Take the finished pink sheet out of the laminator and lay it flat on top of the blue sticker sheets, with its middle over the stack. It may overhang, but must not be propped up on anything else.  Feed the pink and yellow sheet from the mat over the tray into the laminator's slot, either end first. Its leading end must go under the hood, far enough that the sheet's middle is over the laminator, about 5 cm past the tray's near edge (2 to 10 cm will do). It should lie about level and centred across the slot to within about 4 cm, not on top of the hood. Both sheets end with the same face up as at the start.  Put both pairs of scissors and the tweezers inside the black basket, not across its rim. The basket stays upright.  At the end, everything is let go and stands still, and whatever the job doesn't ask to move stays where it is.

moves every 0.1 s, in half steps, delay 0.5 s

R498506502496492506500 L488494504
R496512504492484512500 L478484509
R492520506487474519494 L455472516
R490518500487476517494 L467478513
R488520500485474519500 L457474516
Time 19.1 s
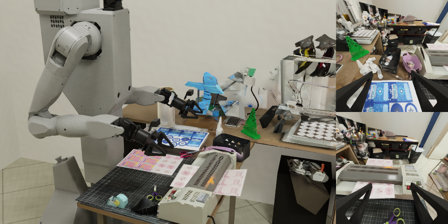C520 R506681620588534467466496406089e357675679 L546686737586537466464499407089e395674788

R490518500487478517500 L475482513
R486528503483468523494 L459468518
R484536505479456531494 L445468522
R482544509474448539492e487450323 L429456527e429444535
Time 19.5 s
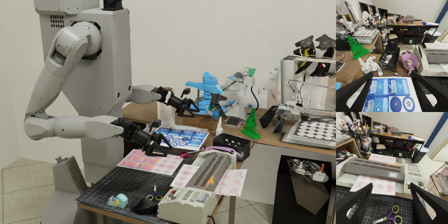C520 R505684622588540475477490403085e355674671 L540684739586538466464499407089e390672790

R478546503468442543495e500438302 L425462529e425436535
R478548505466436547492e517424286 L437468525
R474552505464430553495e535412273 L447470524
R470558501460424556492e556398264 L463478515
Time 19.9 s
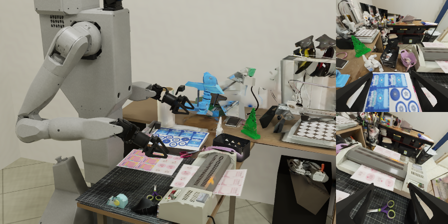C520 R504687623586549486496480402079e351672656 L533680741586538466464499407089e382667793

R466562499457418562495e576388261 L478482509
R462568494453414566492e598380264 L492490504
R458570488451410570495e617378275 L500492500
R455572480447408572491e635380291 L504490500
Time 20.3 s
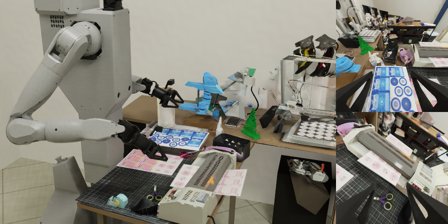C520 R501694626578562500523472407069e350666635 L520674747586538467465499406089e369656798

R453570468445408572494e646390316 L504490500
R450570460443406574492e652404344 L504490498
R448572456441404576495e657422370 L504490498
R446578454439404578492e658438394 L504494500
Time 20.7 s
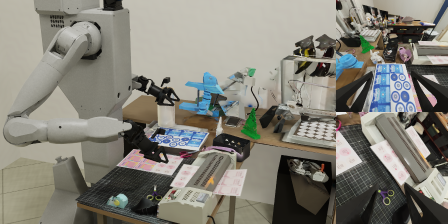C520 R500700632564576513552469421059e356658615 L515672748586539467465499407089e364651799

R446580450437402578495e660452416 L504496500
R450590446441412572500e645468438
R454598442445422564500e630482457
R462598438452438554500e607490472
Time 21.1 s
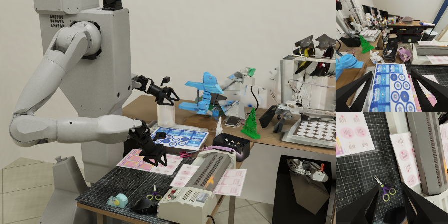C520 R497707636544588518578473444047e368652599 L515672748586538467464499407089e364651799

R474596439460452540500e585498485
R486574447471468529500e560502492
R500546462483484515500e538504498
R509512482494496504500
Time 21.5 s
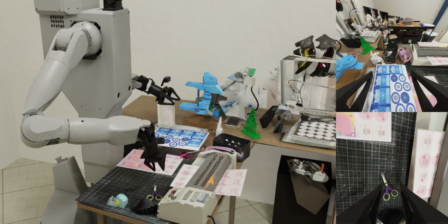C520 R493715639522596516594483471041e380649592 L516671748586538467464499407089e364651799

R508494492
R500496494
R498498494
R498498492
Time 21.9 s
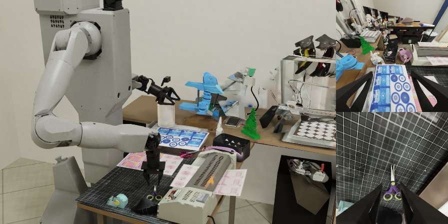C520 R488730632500600501600500495041e390649590 L516671748586537467464499407089e364651799

R498498492
R498498496
R498500496
R498500496
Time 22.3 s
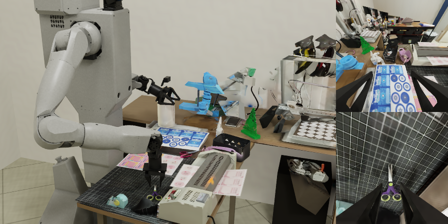C520 R490730632500600500600500496041e392650591 L516671748586537466464499407089e364651799

hold
hold
hold
R500506498
R500512496502498498500
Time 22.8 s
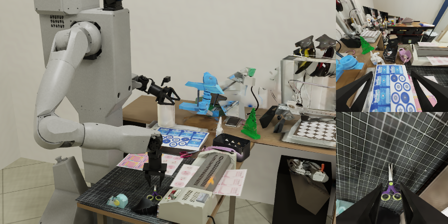C520 R489730631500600500600500496041e392650590 L516671748586537466464499407089e364651799

R500512496
R496512498
R494516498500498502500
R494514500
R498514500
R498516502
R500514502
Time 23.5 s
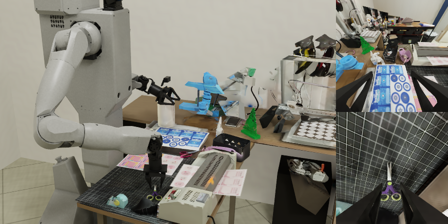C520 R490731630501600500600499497041e392650590 L516671748586537466464499407089e364651799

R498514506
R498516508
R498516506
R496518504
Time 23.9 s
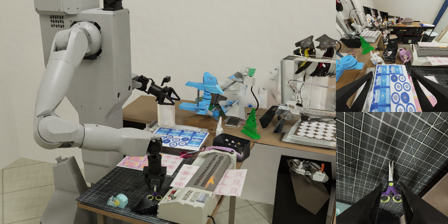C520 R489733629500600499600500498041e392650591 L516671748586537466464499407089e364651799

R500500500
hold
hold
hold
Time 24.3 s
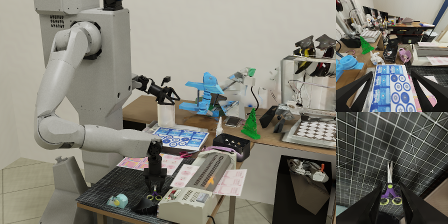C520 R490735629500600499600500498041e392650591 L516671748586537466464499407089e364651799

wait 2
R500500500500500500460
R500500500500500500460
R500500500500500500474
R500500500500500500480
R500500500500500500480
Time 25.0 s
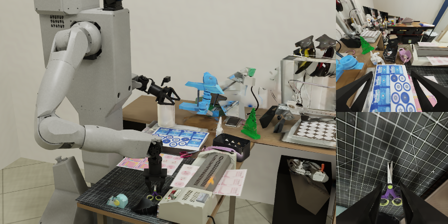C520 R490736629500600499600500498041e392651591 L516671748586537466464499407089e364651799

R500500500500500500480
hold
hold
hold
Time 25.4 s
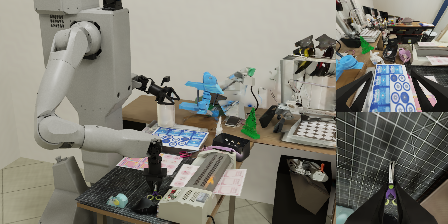C520 R490736629500600499600500498021e392650591 L516671748586537466464499407089e364651799

hold
R500484502
R498468506
R505436530500496498490
R512414547498492498490
R533400577498484494490
R546400598498480490490
R551414622498478490490
R549428636500476492490
R552444642500476490490
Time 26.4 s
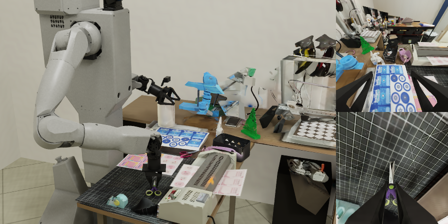C520 R488729633499600500600501500021e393650590 L516671748586537466464499407089e364651799

R556450644500474490490e612526547
R560456641500474490490e622516549
R567454637498474492490e632508553
R587454622498474488490
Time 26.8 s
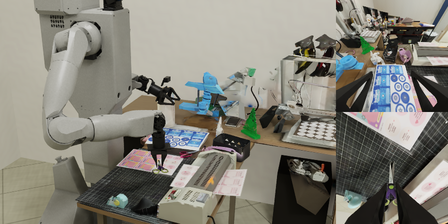C520 R495713651502600497599498514021e403652593 L516671748586537466464499407089e364651799

R599456616498474488490
R604468600498474490490e628484563
R608476590498474492490e628470559
R627476577498472492490e626462561
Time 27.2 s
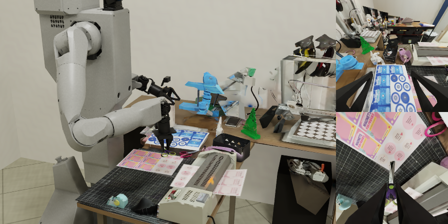C520 R501707677506600498595495531021e422657602 L516671748586537466464499407089e364651799

R646472562496474490490
R642472560498476490490
R628482561498476492490
R624486561498476494490e589454572
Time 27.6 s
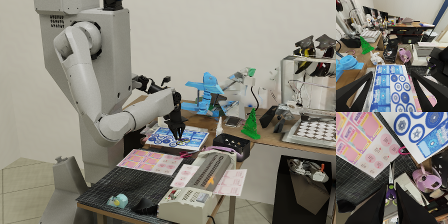C520 R517702697512599498588491547021e444657614 L516671748586537466464499407089e364651799

R624488561498476494490e587448576
R630478559496476492490
R636472558498478490490
R612490555498480494490
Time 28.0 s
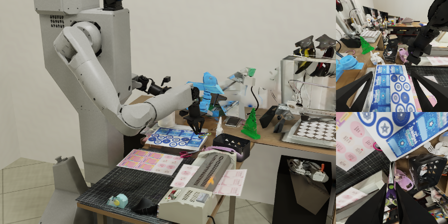C520 R544699708518598499577487562021e464651626 L516671748586537466464499407089e364651799

R590508550498482496490
R553540532498490498490
R527562517
R506580512
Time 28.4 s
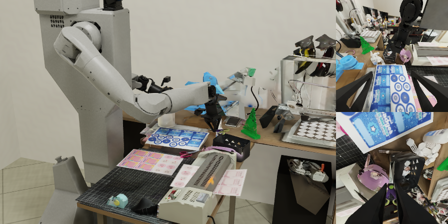C520 R567699719521598501565485575021e479643641 L516671748586537466464499407089e364651799

R500590504
R498588506
R500584508
R499568514
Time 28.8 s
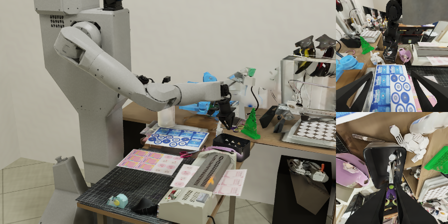C520 R584702727525597503556483581021e487638656 L516671748586537466464499407089e364651799

R497556514
R498536510
R500522506
R500510506
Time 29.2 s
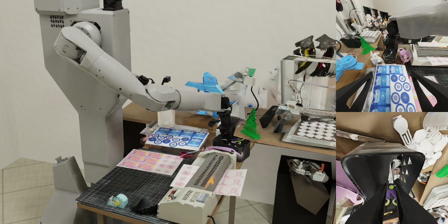C520 R585719726525597502557484580021e485641664 L516671748586537466464499407089e364651799

R500502504
hold
hold
hold
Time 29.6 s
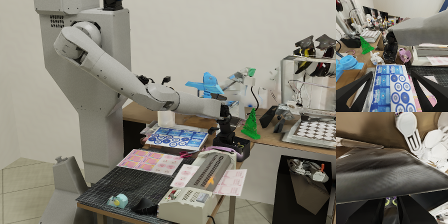C520 R585729728524597502557484581021e484642671 L516671748586537466464499407089e364651799

hold
hold
hold
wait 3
R500502498500500500514
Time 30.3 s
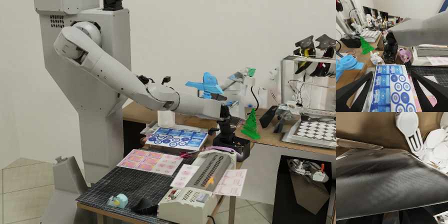C520 R585730728525597502557484581021e484642672 L516671748586537466464499407089e364651799

R500502500500498500508
R500502498500500500507
hold
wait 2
R498482500
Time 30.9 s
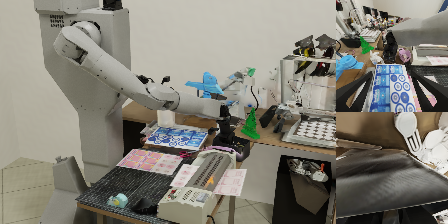C520 R585730728525597502557484581024e484642673 L516671748586537466464499407089e364651799

R494462500
R492420500
R492392490
R497374478
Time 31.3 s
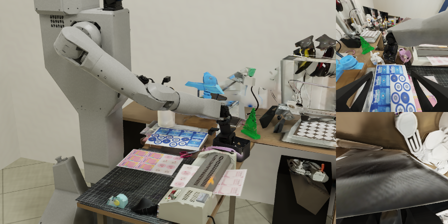C520 R585730728525597502556484581028e484642672 L516671748586537466464499407089e364651799

R499374472
R486414441498500504500
R480452413498498512500
R475482377497500516500
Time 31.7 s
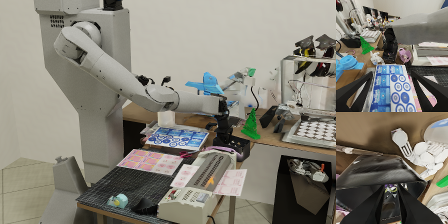C520 R581721731523597503556485582028e484642666 L516671748586537466464499407089e364651799

R474498359495502518500
R470502355495500518500
R471498365497500516500
R471500377497500516500
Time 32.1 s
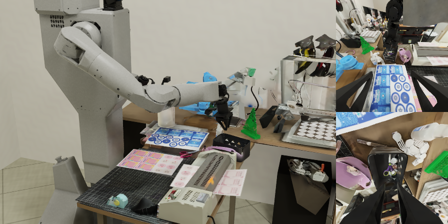C520 R579700726522598503556485582028e485638652 L516671748586537466464499407089e364651799

R475504383497500514500
R483514417498500508500
R490522450
R493520476e495492482
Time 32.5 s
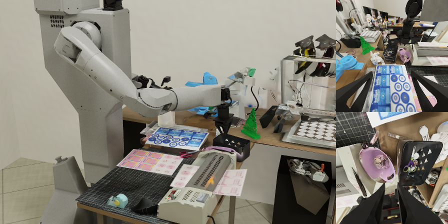C520 R573699701509600501556494582028e481638636 L516671748586537466464499407089e364651799

R494514492e500490488
R496506492
R506492494
R508490494
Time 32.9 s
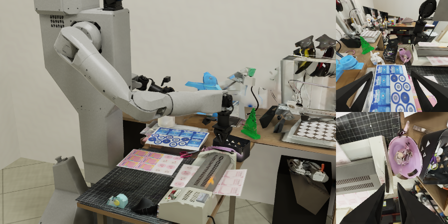C520 R568701681501600499557500582028e476637625 L516671748586537466464499407089e364651799

R506492496
R502496498
hold
hold
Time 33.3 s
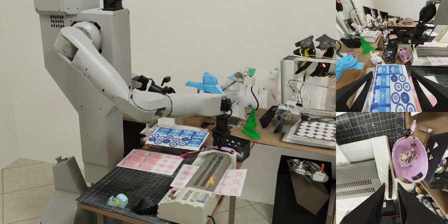C520 R566705680500600499556501583028e476637623 L516671748586537466464499407089e364651799

hold
hold
hold
R500506498
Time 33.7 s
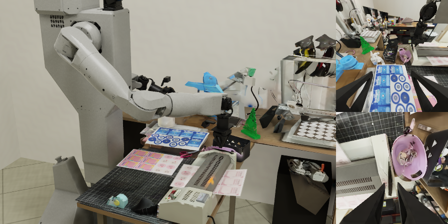C520 R567704680501600499556500583028e476636623 L516671748586537466464499407089e364651799

R500510496500498500500
R502518494500494502500
R502526492500494502500
R500528496
R498524502
R496516506
R494516508
R494512506500498500472
R496508504500498500472
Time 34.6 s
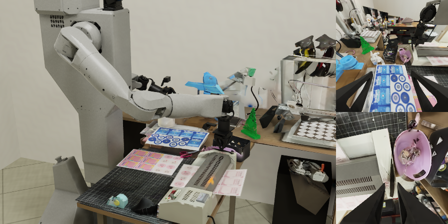C520 R568707677500600500555500583028e476636623 L516671748586537466464499407089e364651799

R496506504500498502486
R496506504500498502490
R496506504500498500490
R496506502500498500490
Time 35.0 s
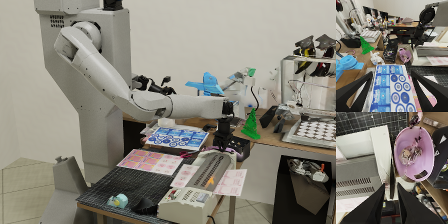C520 R569708677501600500555500584021e476637623 L516671748586537466464499407089e364651799

R496506502
R496506502
R496504502
R496504502
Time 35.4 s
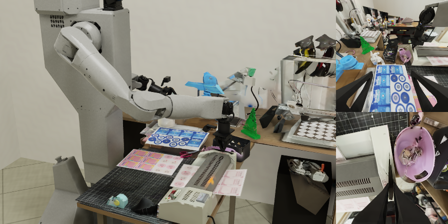C520 R569708677501600500555500584011e476637623 L516671748586537466464499407089e364651799

R498504500
R498504500
R498504500
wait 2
R498488502
R500472504
R511454528500502498490
R528436549500502492490
R546450588503504484490
R563458623505502478490
R562472639505502476490
